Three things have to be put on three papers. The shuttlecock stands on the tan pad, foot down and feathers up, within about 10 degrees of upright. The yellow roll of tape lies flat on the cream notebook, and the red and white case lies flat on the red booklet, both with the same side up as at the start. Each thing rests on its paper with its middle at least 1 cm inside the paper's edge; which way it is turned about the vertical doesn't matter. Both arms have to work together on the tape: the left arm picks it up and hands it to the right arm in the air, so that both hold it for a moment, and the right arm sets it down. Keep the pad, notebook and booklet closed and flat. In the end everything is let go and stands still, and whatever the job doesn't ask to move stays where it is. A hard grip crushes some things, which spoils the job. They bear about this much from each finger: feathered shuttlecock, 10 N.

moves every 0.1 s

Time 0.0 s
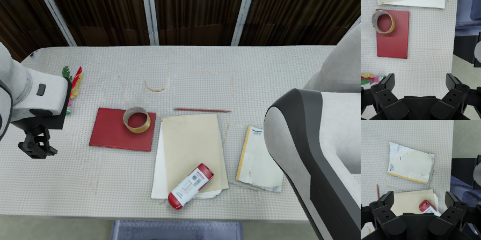C566 R564643298502600500495500400085e557557180 L435641303500600501497501400085e432557185

R492508498500496502491 L505510506500500496460
R484516496500491504491 L511520512500500493460
R471529494499486507494 L519538523499500488460
R464536493499483509500 L525546529499501485465
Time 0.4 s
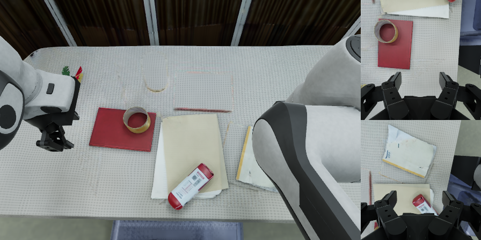C566 R555651296495600498512499401076e560556181 L441652309513599500497500400059e431553195

R459541493498482509500 L527551533500501484474
R458542493498482509500 L527550533500500485484
R457542492497482509500 L528549532500500485493
R458542493497483509500 L527549533500500485500
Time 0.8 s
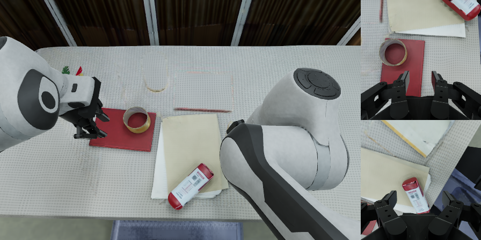C566 R537669292483598491539499408076e565552193 L452674321534594498496500400038e431549223

R459541493497483508500 L523543529500500486500
R459540493497482508500 L520536525500501488500
R465533494496484507500 L514522518501500491500
R471528496496486506500 L509515513500500493500
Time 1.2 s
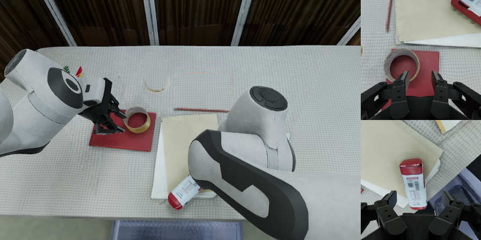C566 R522684288477595481561499421076e563549212 L460688330548588498496500400038e436552245

R480518499497490505500 L504506505500500496500
R485513499498494504500 L501501503
R494505500499497502500
R498501501
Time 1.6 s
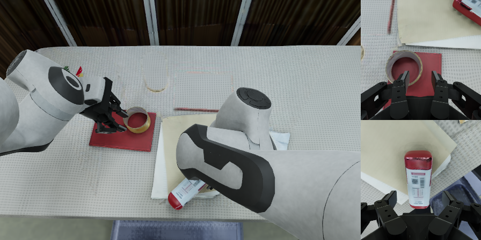C566 R517689288475594477568500426076e559549221 L460688331550586497496500400038e437553248

hold
hold
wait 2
R496513497 L505512499
R492526493 L510523499
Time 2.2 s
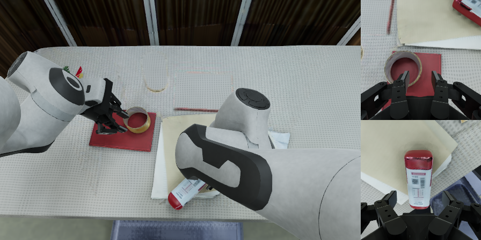C566 R516692287475594476568500427076e557549223 L461691330551586497496499400038e438554249

R489540490501499500500 L516535500
R488542490 L519536502
R490531493 L515526503
R493520497 L509518502
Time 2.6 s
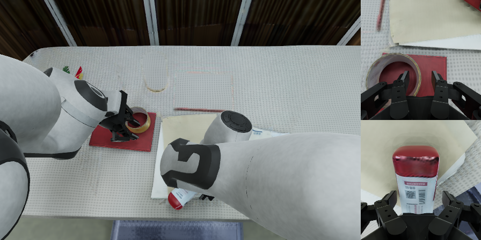C566 R512706283475594476569500427076e548552236 L468704330550586497496499400038e443558259

R496506501500500500460 L504506502501500500462
R499502500500500500460 L501502501501500501462
R500500500500500500460 L500500501500500501465
R500500499500500500460 L500500500500500500474
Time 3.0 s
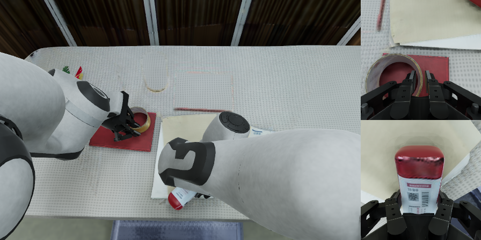C566 R511707283475594476569500427054e546552237 L468704331550586498496500400013e443559260

R500500499500500500460 L501500500500500500483
R500500499500500500460 L501501499500500500491
R500500499500501500460 L500501500500500500491
L500501500500500500491
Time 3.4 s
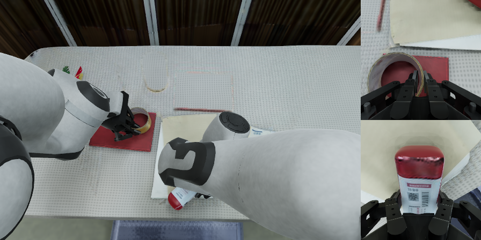C566 R511707283475594477569500427054e547552236 L469704330550586498496500400009e443558259

R499487500 L500489500
R498473501 L499477500
R486461513500507500490 L488463496
R476462523500513500490 L477459490
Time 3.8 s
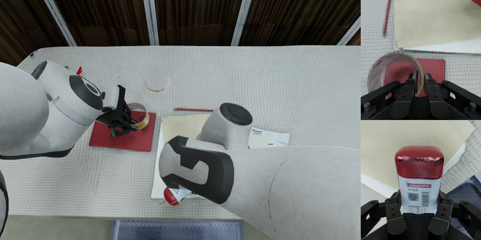C566 R507696287473594479563501422054e552550229 L466694330550586498496500400009e439555252

R461474536500517500490 L459466482
R453482542499520500490 L451472480
R448489545499520500490 L445480477
R448492546500519500490 L445482478
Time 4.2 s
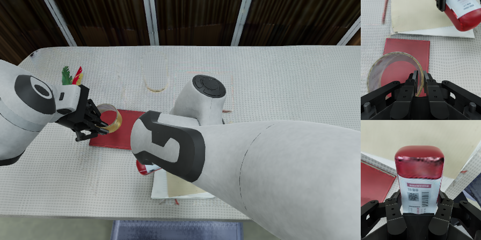C566 R488688304468594487538500407054e547552235 L445684322550586498496500400009e431550238

R448496546500520500490 L446487478
R448499547500520500490 L446491478
R448505547500520500490 L455497481
R449508547501521499490 L462500484
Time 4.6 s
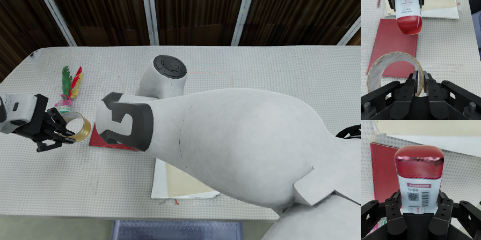C566 R467688324466594497508500400054e535559247 L423682315550586498496500400009e426549232

R457518540500519499490 L475501490
R464525533500516500490 L482501493
R482533520500509500490 L493500497
R492535511501503500490 L498500499
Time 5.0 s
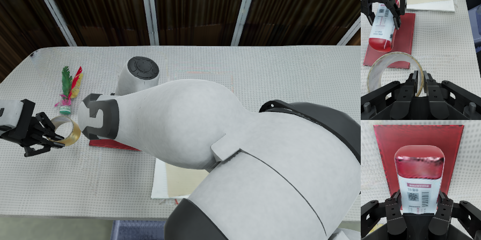C566 R456700335467594503489500401054e525569258 L417682312550586498496500400009e425550232

R498527503
R498517503
R499505503500501501522
R499500502500501501522
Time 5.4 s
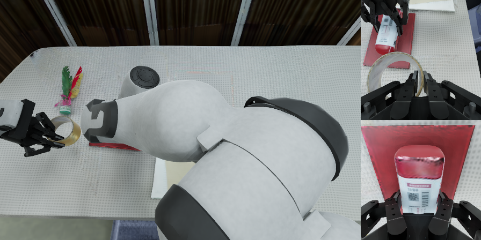C566 R455707335466594504488500401058e522573261 L417682312550586498496500400009e425550232

R499499502501500500522
R499499501501500500515
R500500501500500500505
hold
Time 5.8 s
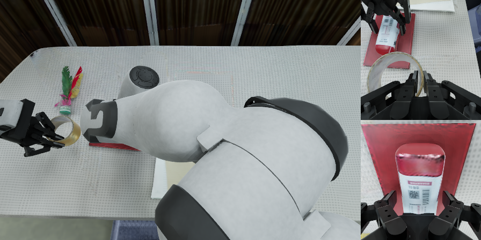C566 R455707335466594504488500401076e522573261 L417682312550586498496500400009e425550232

hold
hold
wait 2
R500487501
R500473501
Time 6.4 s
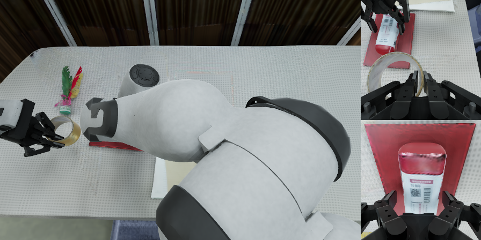C566 R455704336466594504489500401076e523571260 L417682312550586498496500400009e425550232

R498451499500500500462
R497441496500500500462
R493437496500499501466
R491437497500499502476
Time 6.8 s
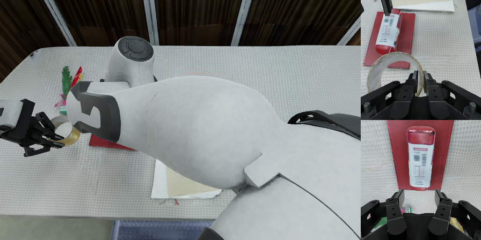C566 R452678335464593504490501401047e530562250 L417682312550586498496500400009e425550232

R486441497500499502486
R482444496500499502500
R465467493499498504500
R452487493500497507500
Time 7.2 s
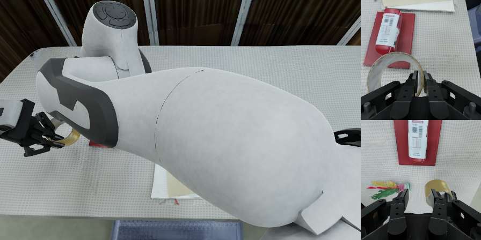C566 R440658333458591503493500400038e533558244 L417682312550586498496500400009e425550232

R450512493500497507500
R458522496501498507500
R475520498500498505500
R484514500500499504500
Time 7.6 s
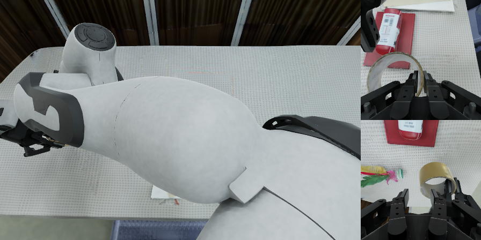C566 R425666331451587502496500400038e526563250 L417682312550586498496500400009e425550232

R494505500
hold
hold
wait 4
R495510499
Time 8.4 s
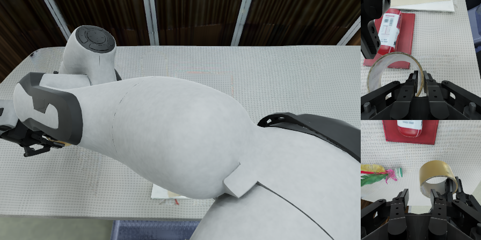C566 R424667331450587502496500400038e524565251 L417682312550586498496500400009e425550232

R489521499501500500500
R482532500
R480534502
R484523502
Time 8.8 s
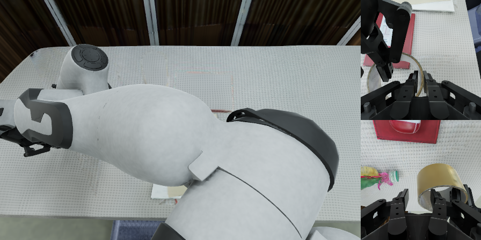C566 R418680331450587503496501400038e519570255 L417682312550586498496500400009e425550232

R490514502
R495504501500500500463
R498501501500500500463
R499501501501500500466
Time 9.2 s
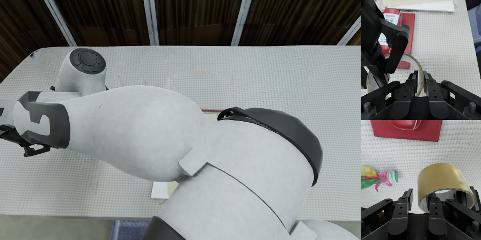C566 R416682331450587503496501400019e517573257 L417682312550586498496500400009e425550232

R499501501500500500476
R500501501500500500487
R500500502500500500490
R500500502500500500490
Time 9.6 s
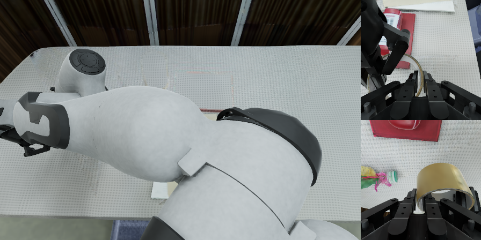C566 R416682331450587503496501400010e517573257 L417682312550586498496500400009e425550232

R500500502500500500490
hold
hold
hold
